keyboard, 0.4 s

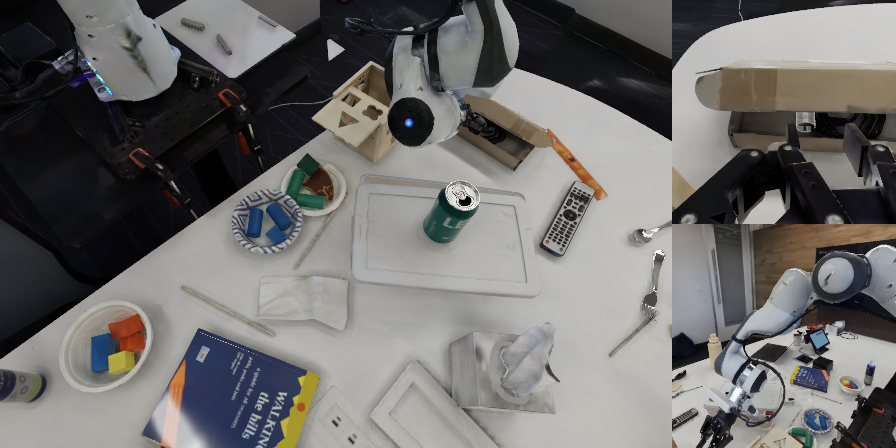R 282 599 583, 50 58 64, 78 2 -63, 38. Camera 728, 1 89 45, 100 -1 0

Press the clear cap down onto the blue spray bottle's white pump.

> f18 w10
